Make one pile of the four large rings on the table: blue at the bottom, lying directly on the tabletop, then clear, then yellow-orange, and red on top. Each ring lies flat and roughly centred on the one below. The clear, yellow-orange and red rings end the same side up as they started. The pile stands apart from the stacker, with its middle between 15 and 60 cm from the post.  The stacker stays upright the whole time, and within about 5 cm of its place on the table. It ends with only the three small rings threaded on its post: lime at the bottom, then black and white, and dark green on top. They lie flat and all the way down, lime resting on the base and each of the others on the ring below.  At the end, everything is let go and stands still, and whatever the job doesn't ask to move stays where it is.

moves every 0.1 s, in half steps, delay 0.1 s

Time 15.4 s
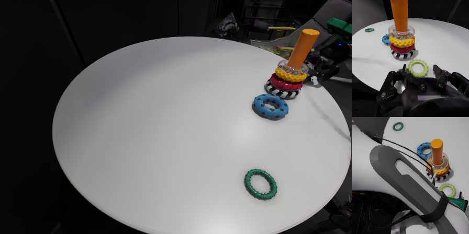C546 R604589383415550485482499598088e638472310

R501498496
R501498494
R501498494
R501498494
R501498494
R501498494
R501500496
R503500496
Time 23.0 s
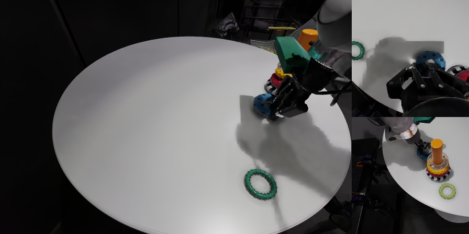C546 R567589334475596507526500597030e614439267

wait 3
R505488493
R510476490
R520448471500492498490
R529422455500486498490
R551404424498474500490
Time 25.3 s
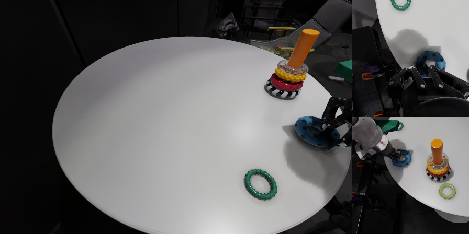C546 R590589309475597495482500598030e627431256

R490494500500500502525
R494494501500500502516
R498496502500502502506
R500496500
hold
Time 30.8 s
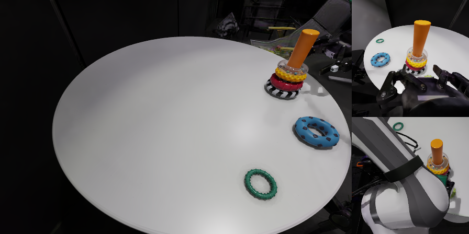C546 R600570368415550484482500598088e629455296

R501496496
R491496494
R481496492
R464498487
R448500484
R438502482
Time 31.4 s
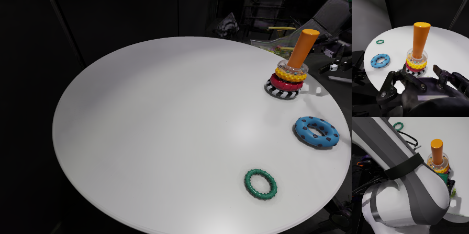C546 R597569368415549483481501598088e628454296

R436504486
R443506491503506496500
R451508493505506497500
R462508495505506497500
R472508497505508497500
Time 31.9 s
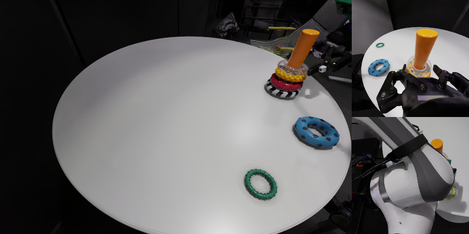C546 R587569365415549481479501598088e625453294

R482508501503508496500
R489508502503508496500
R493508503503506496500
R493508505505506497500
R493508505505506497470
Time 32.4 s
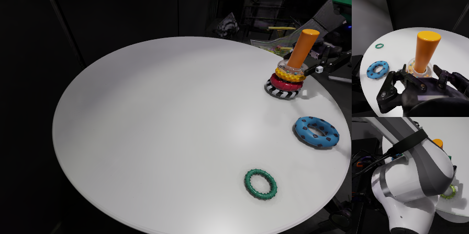C546 R585569364415549481479502598088e625452293

R493508505505506497470
R494506501502504498473
R496506499502504498474
R498504498502502498474
hold
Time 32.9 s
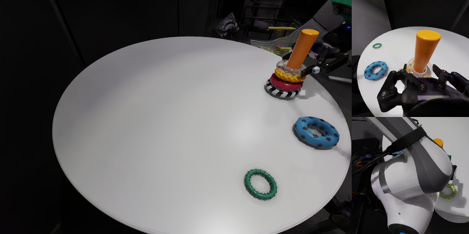C546 R585570365415550484482501598085e624452292

hold
hold
hold
hold
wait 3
R503488494
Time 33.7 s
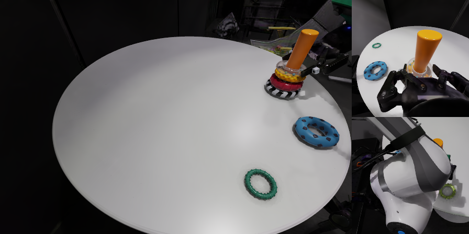C546 R585570365415550485483500598085e625451291

R506476489
R507444485
R509414485
R510392488
R510378488
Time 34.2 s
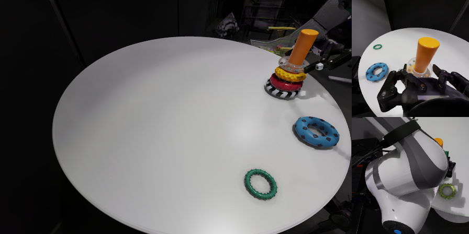C546 R585562364414550485482498598085e627447287

R509374487
R507376487492500499490
R506380489492500499490
R506382491492500499490
R505398472492500499490
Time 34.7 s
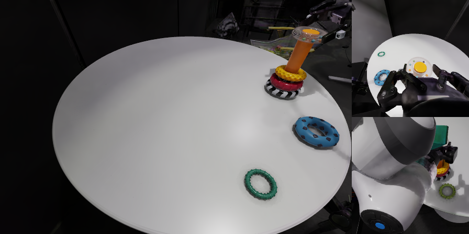C546 R585541365414550486482496598085e632438276

R504412456492500499490
R502442417490500498490
R499466388493500497490
R496512371493502497490
R491546364494502497490
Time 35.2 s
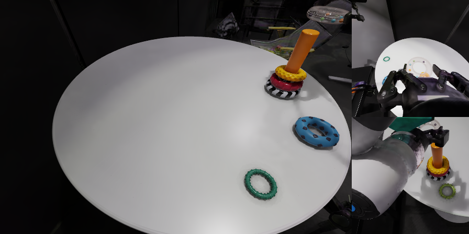C546 R583532353414549485481498598085e638432265

R495586367494502497490
R498616373
R501634386
R505644401
R507640420
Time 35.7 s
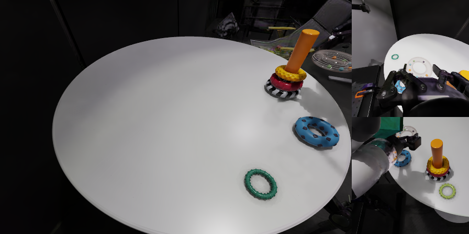C546 R582552329415550484482500598085e640430260

R510638437
R512622458
R513608472
R517580485
R518558491
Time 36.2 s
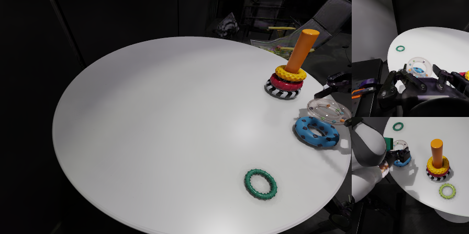C546 R585573317416551484482500598085e633434269

R512530500
R507512507
R502500513499502506490
R499494514499502506490
R499494514499502506490
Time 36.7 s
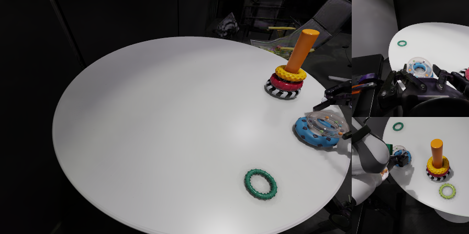C546 R586578315416552484482501598085e630437273

R499494514499502506490
R499494514499502506490
R500498512
R499502508
R497504504
R498504500
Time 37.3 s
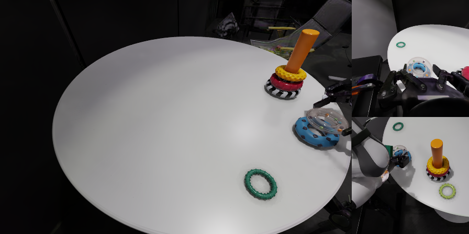C546 R586577317415550485483500598085e631437274

hold
hold
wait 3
R497504504
R495512507
R497518504
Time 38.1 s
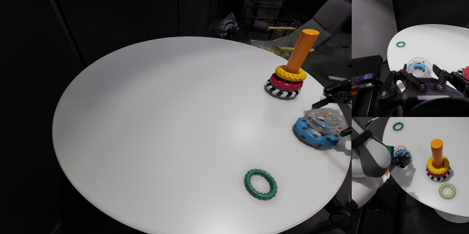C546 R586578317415550485483500598085e630438275

R503522496
R503518494
R503512496
R500506500
hold
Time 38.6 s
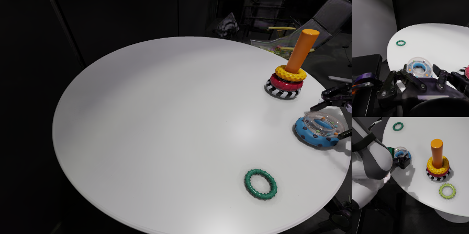C546 R586580316415550484482501598085e629439276

R500502502500500500514
hold
hold
hold
hold
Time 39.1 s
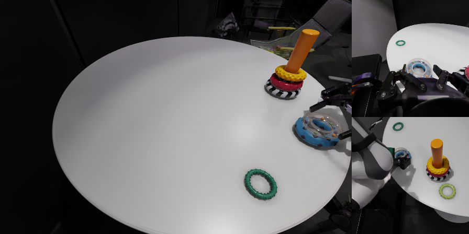C546 R586580317415550484482501598088e629439277

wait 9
R511494498
R523488498
R546476505
R567462511
R581452546
R587444580
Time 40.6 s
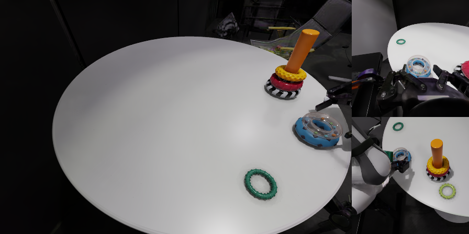C546 R593579319415550485482500598088e631439278

R578452617
R567466639
R545490651494496497500
R525512657491494494500
R503528645489494494500
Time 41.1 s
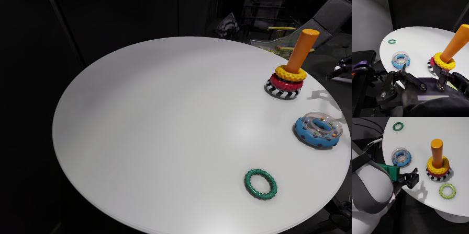C546 R605570345413548489485495599088e634443284

R485536634489494494500
R475534611489496496500
R472526594491498496500
R479516569493498497500
R486506552492500499500
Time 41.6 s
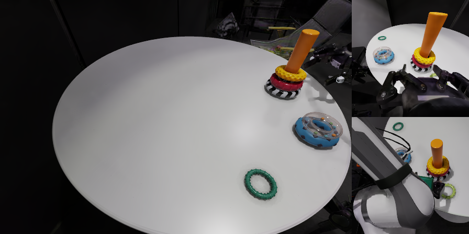C546 R601576364415550485482497598088e631454296

R494498533494502499500
R498494522494502499500
R499490514494502499500
R498490510494502499500
R498490510494502499500
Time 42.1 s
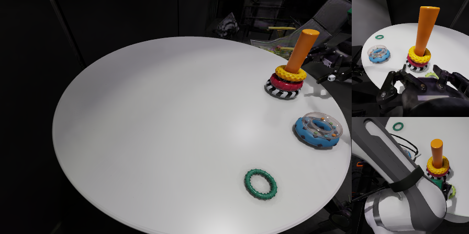C546 R601577367414549485481498598088e630457299

R497490507494502497500
R497492507
R497494504
hold
R501500496
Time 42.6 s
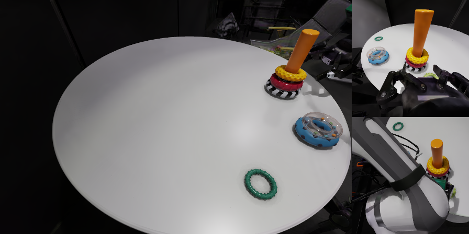C546 R600575369414549485482500598088e630457299

R501500494
R501500494
R501500494
R501500496
hold
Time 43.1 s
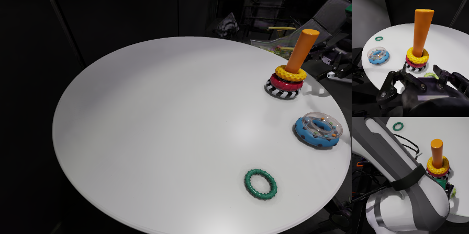C546 R600576368415550484482501598088e630457299

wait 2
R491496496
R483496495
R467496492
R453496491
R447496490
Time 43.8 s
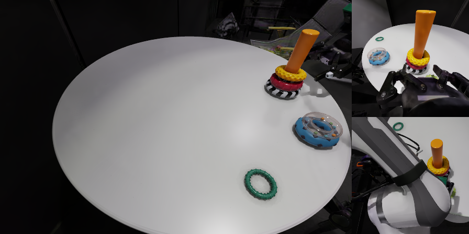C546 R597575367415550482480501598088e629457298

R445498492
R452500495502508500500
R460500496502508500500
R472500499502510500500
R478500500502510500500
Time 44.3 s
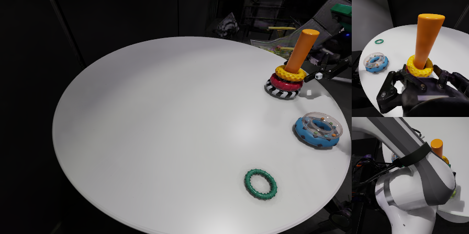C546 R588575365415550480478502598088e626456296

R485500501502508500500
R491500502502508500500
R495500505502508498500
R497502506502508498500
R497500506504508499470
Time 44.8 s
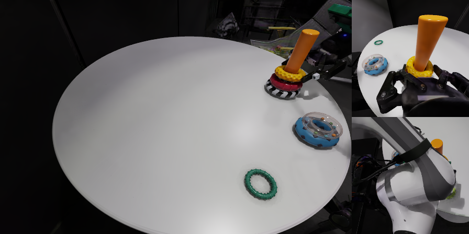C546 R587575365415550481479502598088e626455296

R497502504502508500470
R498500502502506500473
R498502500502504500481
R498502500502502500481
R500500500502500500481
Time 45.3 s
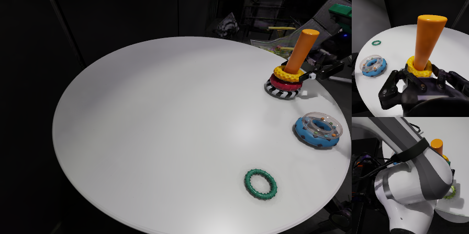C546 R586575365415550484482501598078e626454295

hold
hold
hold
hold
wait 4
R503488496
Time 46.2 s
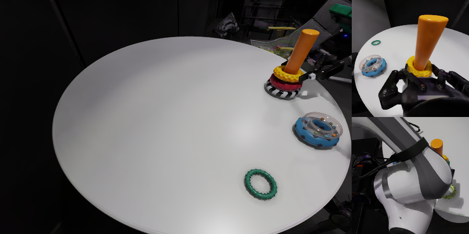C546 R586575365415550484482500598078e626454294

R506476489
R507448487
R507422483
R509402483
R509390485
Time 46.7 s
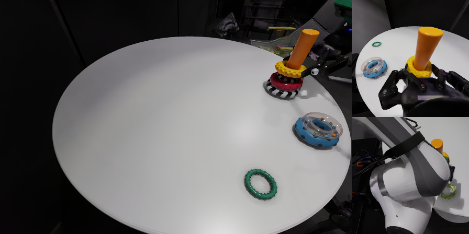C546 R586567365414549485482497598078e628450291

R507386485494502497490
R505388483493502497490
R505392483493500497490
R505394483493500497490
R507396485491500496490
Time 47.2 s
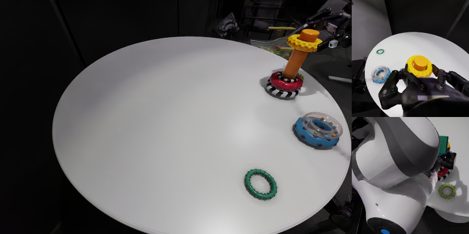C546 R586547365414550486482496598078e632441280

R507398487490500498490
R506412469490500498490
R506424448490500498490
R503452411490500498490
R500474384490500498490
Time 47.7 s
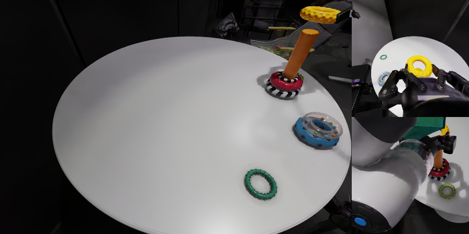C546 R586531362414550486482497598078e637434270

R498516369492502499490
R497548365493502497490
R499586367494502497490
R501612374
R502628384
